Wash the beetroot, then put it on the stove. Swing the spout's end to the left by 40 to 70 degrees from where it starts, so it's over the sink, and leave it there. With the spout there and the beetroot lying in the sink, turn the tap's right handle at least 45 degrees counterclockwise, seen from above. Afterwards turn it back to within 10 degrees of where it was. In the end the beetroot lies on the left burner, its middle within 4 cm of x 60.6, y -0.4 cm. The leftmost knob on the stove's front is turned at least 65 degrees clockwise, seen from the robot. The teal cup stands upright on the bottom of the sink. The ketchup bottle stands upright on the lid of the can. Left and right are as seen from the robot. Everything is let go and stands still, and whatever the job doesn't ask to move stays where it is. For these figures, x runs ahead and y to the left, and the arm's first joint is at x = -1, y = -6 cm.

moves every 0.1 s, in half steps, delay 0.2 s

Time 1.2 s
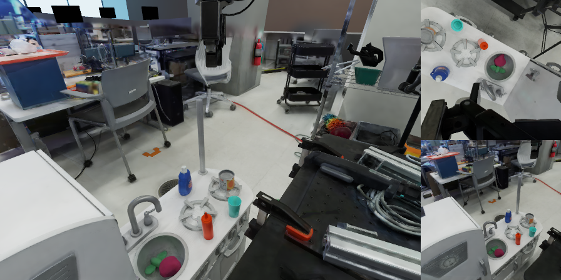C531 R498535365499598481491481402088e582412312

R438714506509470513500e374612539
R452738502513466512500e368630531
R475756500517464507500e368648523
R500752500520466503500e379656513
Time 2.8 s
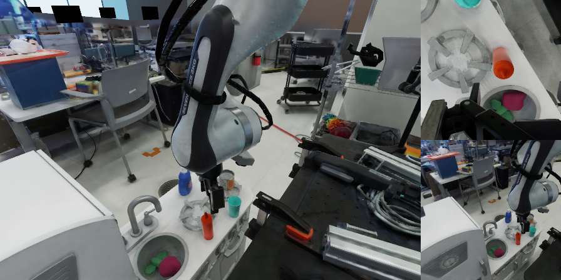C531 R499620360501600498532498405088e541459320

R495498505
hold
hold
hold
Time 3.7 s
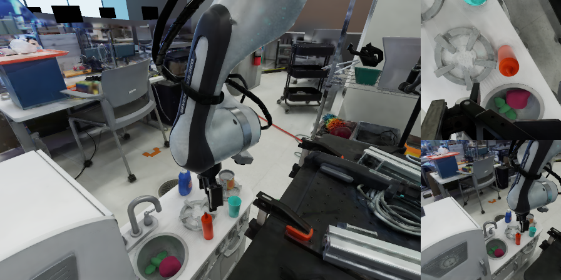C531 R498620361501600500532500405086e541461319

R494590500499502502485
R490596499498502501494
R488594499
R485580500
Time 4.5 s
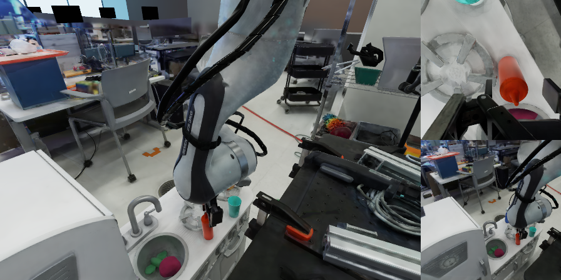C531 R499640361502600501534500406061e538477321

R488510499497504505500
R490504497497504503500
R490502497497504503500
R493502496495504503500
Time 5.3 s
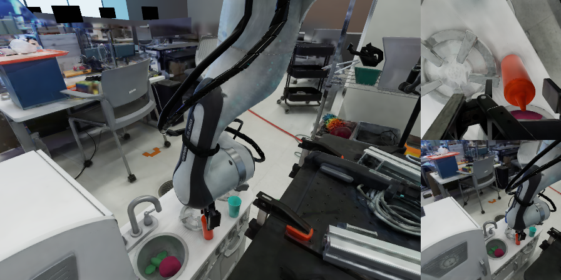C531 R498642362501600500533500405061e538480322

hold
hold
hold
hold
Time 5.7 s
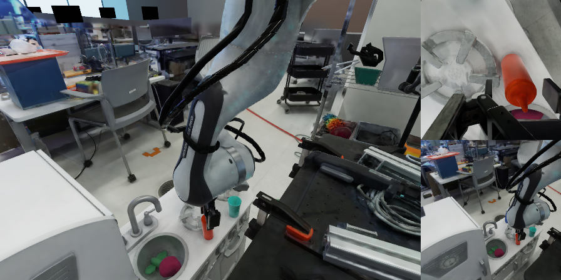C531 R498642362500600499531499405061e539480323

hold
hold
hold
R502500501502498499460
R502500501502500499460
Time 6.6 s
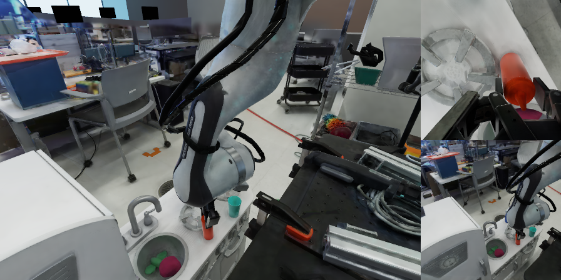C531 R497642361500600499532499405034e539480323

R502500501501500498468
R502500501500502500468
hold
hold
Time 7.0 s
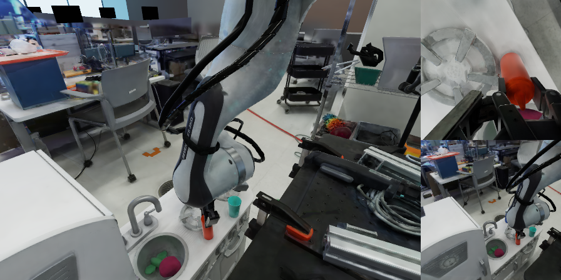C531 R497642361500600500533500406033e539480323

hold
hold
R502478501
R502454501
R502414501
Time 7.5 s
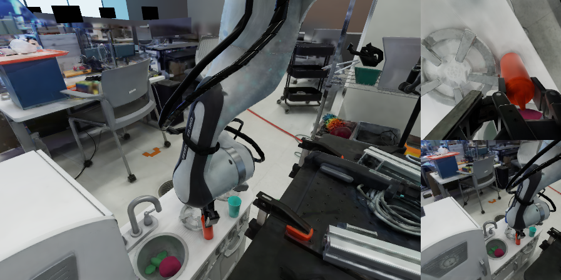C531 R497642361500600500532500405033e539479323

R501376496
R503356495
R508350492
R520370501
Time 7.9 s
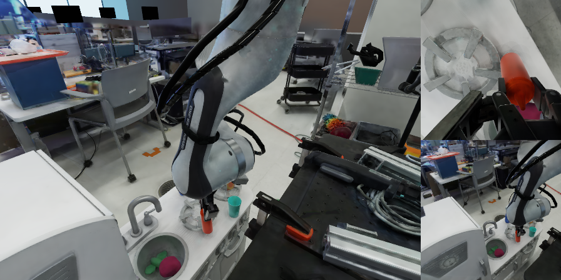C531 R496633364499600502532502405033e539472322

R532394513495500497490
R544428543495498497490
R552452570495496497490
R559472605493496496490
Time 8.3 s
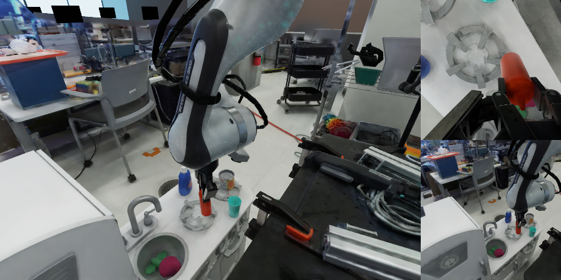C531 R497618368499600503530503405033e542460322

R562480632492496498490
R557484650492496500490
R550488656493494502490
R539496641493494502490
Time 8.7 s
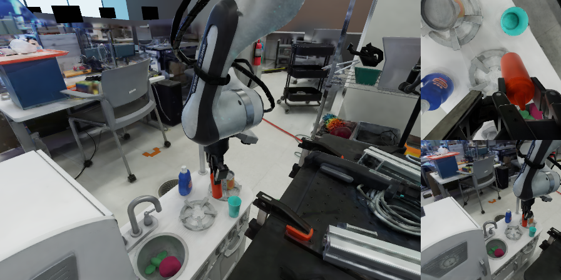C531 R507615387501600503530502404033e546459330

R529502626493494502490
R517508598495494503490
R509510581495492503490
R500520554496492501490
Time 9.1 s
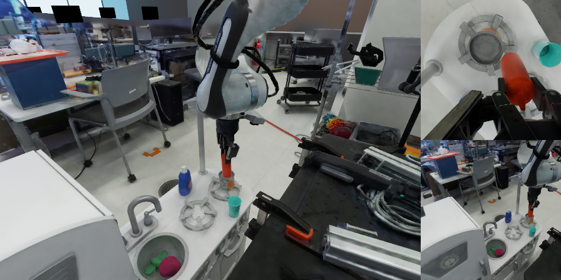C531 R516613408501600502529501404033e552461340

R497528536496492501490
R490532520496494501490
R489532510496494501490
R490522506496494501490
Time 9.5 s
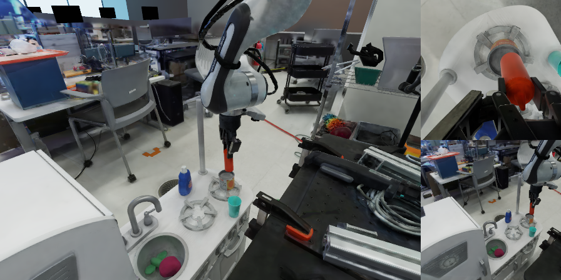C531 R517616415501600502530501404033e554466344

R490512506495494503490
R490502506495496503490
R490498506495496503490
R491496504495496503490
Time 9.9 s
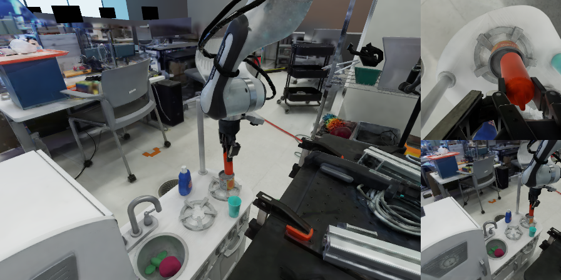C531 R517619415502600502530501405033e554469344

R493498502495496503490
R495498503495496503490
R496500501
R494502498
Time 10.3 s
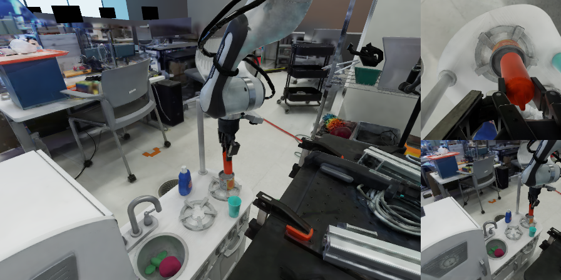C531 R516618416501600501531500405033e554469345

R495502497
R497502495
R499502498
R501500498
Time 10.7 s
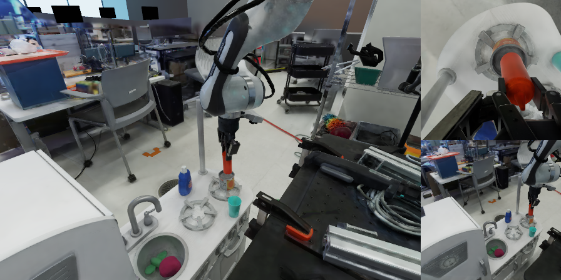C531 R516619416500600499532499405033e555470345

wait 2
R500508500
R500518500
R499524502
R499526502
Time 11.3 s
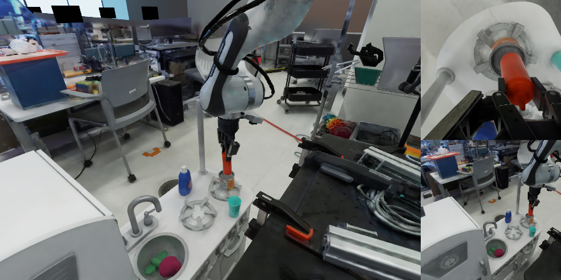C531 R516619415500600499532499405033e555470345

R497524503
R497522505
R497518505
R496514507
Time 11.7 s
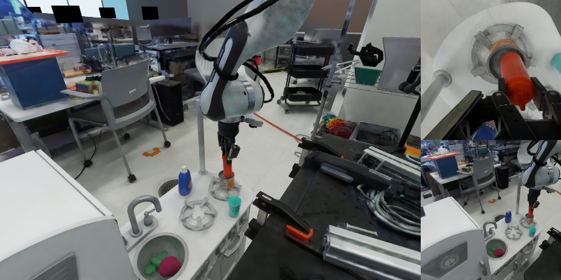C531 R516623415501600498533498405033e554473346

R497508505
R497504505
R495502505
R495502505
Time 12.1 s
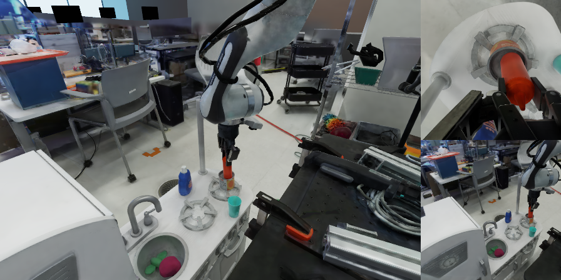C531 R516624415501600498533498405033e554474346

R497502503
R497502503
hold
hold
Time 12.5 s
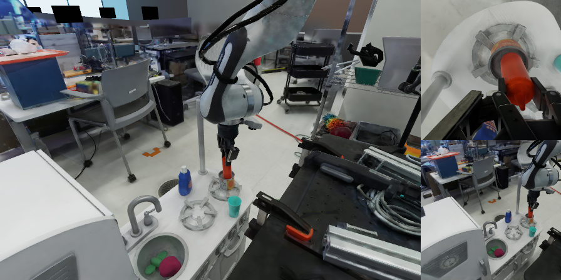C531 R516624415501600498532498405033e554475346

R499502502502502501524
R499500502502500501524
R500500500502500501524
R500500500502500501517
R501500498500500500508
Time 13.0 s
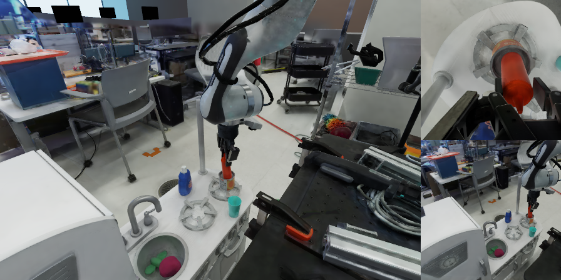C531 R516625416500600500532499405049e555475346

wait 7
R501476498
R501454498
R501424496
R502398492
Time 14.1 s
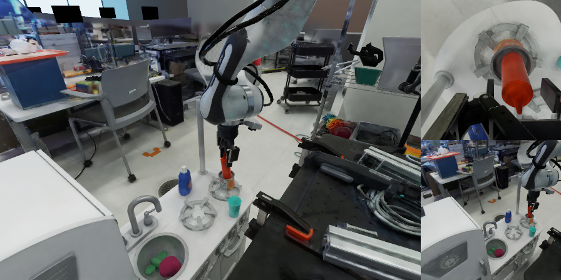C531 R515624416500600500533500405057e555473346

R493396480
R488404466496500499500
R468432442494498498500
R452458425492498500500
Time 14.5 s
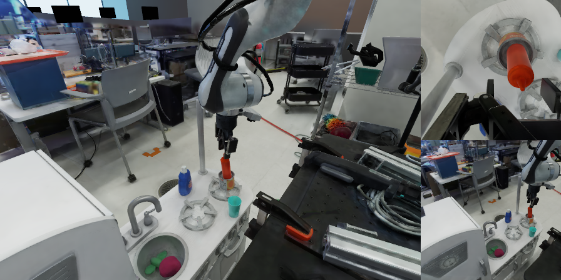C531 R512613417497600501532502405057e555467344

R421478400491498504500
R396490383490498508500
R375496371489498510500
R361496370489498510500
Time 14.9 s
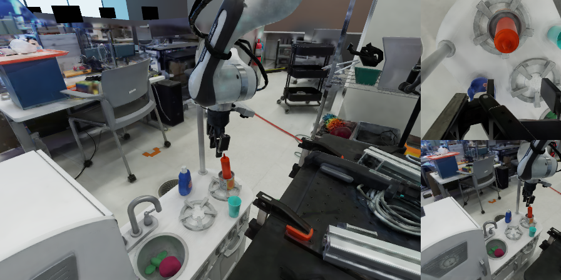C531 R501610406494600498534500406057e552462340

R355496375491498512500
R353498384493498512500
R365504400493498511500
R376512413493498511500
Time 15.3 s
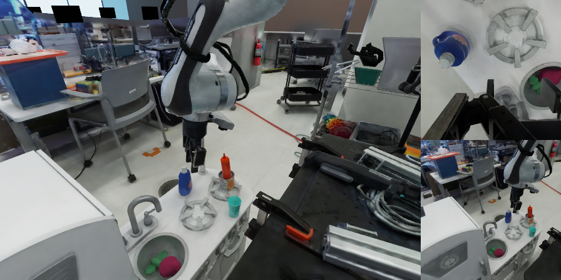C531 R479609384488599492536496407057e547463333

R395520429495498509500
R408526440496500507500
R428544458
R440560469497500503500
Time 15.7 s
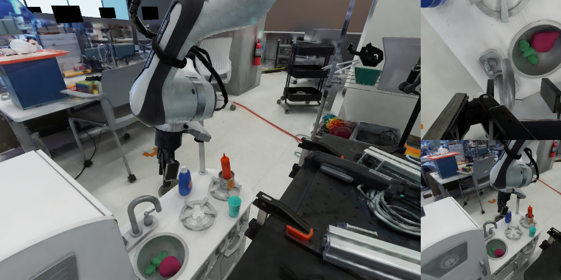C531 R462610370483598488538496408057e543468329

R455574482
R465580491
R474568497
R477550500
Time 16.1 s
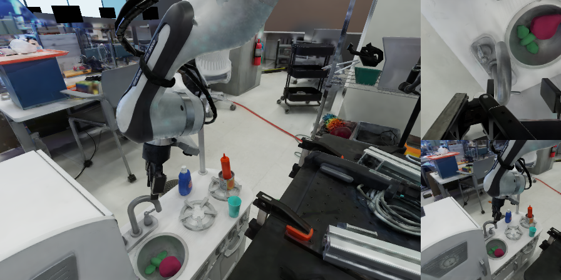C531 R456618365481597487539495408057e541476327

R479528501
R482512499
R484504498
R486500496
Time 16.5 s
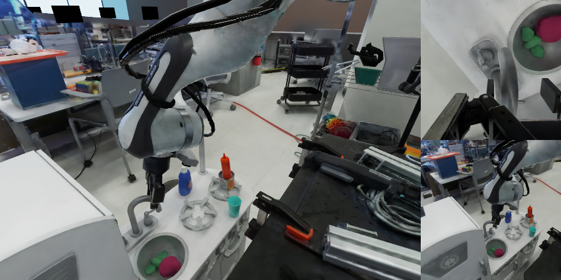C531 R455625366481597488538496408057e540483327

R491500495
R493502496
R495504497
R498504499
